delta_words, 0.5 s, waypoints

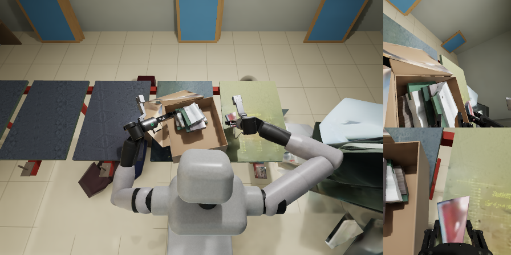R 228 994 580, -9 84 54, 99 1 15, 52. L -95 922 591, 71 37 60, 54 -83 -13, 31. Camera 1099, -1 88 48, 100 1 0

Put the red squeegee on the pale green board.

R right 22 down 35 away 19 cw 2 close 41 L left 2 away 1 tipaway 2 cw 4 tipleft 4 close 1
